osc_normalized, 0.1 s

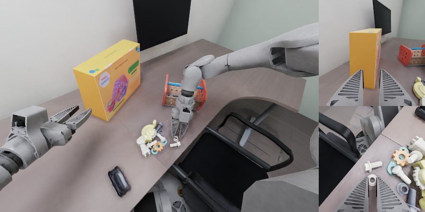R 355 -196 19, -36 12 -93, 32 95 0, 21. L 417 211 216, 87 -34 -35, -37 -93 0, 46. Base. Head -12 48. Camera 48 11 625, 65 -19 -74, -19 -98 9

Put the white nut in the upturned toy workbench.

[0.010, -0.015, 0.015, -0.004, -0.004, 0.000, 0.75, 0.000, 0.000, 0.000, 0.000, 0.000, 0.000, 0.20, 0.000, 0.000, 0.000, 0.000, 0.000]
